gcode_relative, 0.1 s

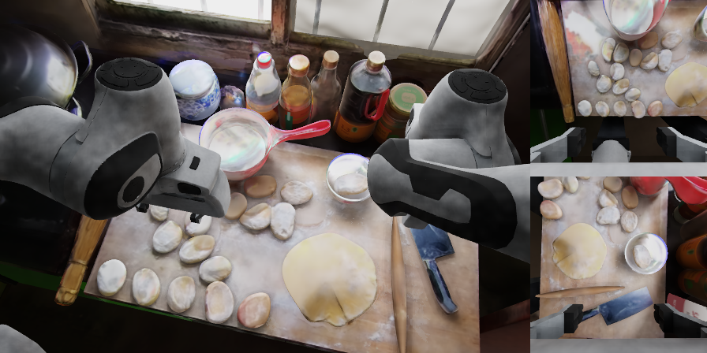R 461 -163 192, -2 1 -100, 100 2 -2, 77. L 306 228 253, -17 0 -98, 0 -100 0, 76. Camera 85 23 889, 44 9 -89, 20 -98 0

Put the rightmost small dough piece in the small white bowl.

M2
